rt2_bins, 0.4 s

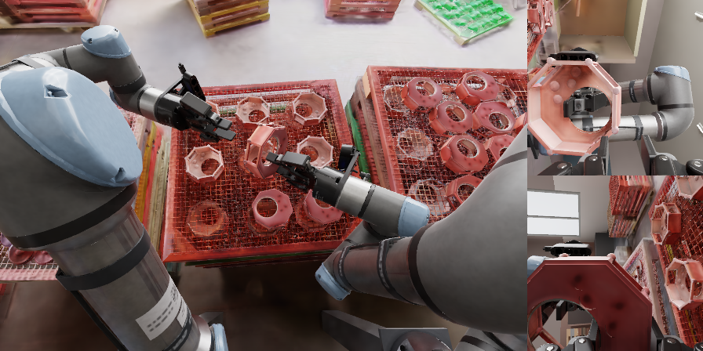R 443 27 236, 50 85 -19, -8 -18 -98, 44. L 480 125 316, -46 -87 17, 9 14 99, 33. Camera 184 54 762, 39 -1 -92, -1 -100 1

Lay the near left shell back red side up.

0 108 163 85 50 155 150 243 88 207 140 207 94 139 77
